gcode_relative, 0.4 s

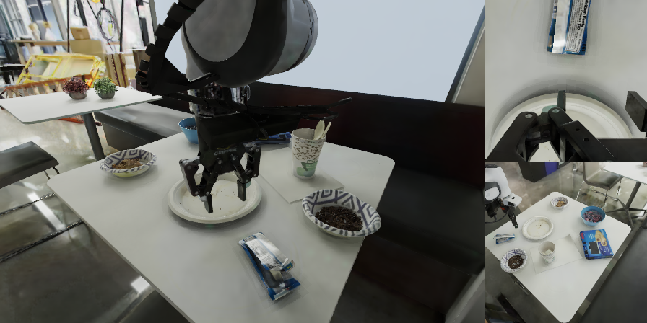R 512 209 83, -6 1 -100, 37 93 -2, 64. Camera 268 471 345, 55 -70 -45, -79 -62 0

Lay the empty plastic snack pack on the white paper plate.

G91 G1 X-39.7 Y4.3 Z1.7 A1.6 B4.0 C-3.1 S64.5
